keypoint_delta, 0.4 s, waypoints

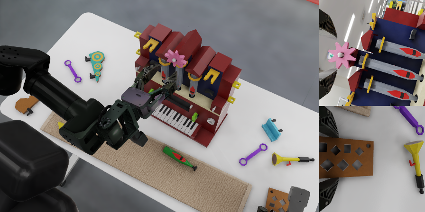R 386 1201 268, 15 87 47, 95 1 -32, 76. L 25 832 590, 58 1 81, -78 29 56, 58. Camera 1204, 0 87 49, 100 0 0

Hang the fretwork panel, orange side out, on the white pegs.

R482432514478486503461503527 L458530501568519467543489424
